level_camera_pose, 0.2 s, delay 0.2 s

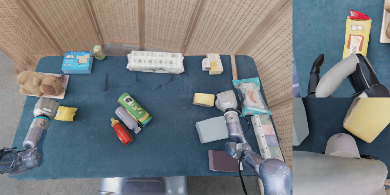R 432 814 289, 24 97 9, -33 -1 95, 59, tips -29 91 120, -49 142 134, -43 84 83, -61 79 76, -73 80 61. L -454 721 189, -27 95 -15, 7 17 98, 84, tips 20 81 133, 31 154 141, 29 76 82, 46 81 73, 59 83 56. Camera 858, 0 93 36, 100 0 0
R608704322524597509467499595059t500500500i500500500m500500500r500500500l500500500 L386680297473595485507517598084t500500500i500500500m500500500r500500500l500500500

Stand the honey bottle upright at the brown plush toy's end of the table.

R609704322524597508467500595095t496491507i499513498 L386680297473595485507517598088i500499500
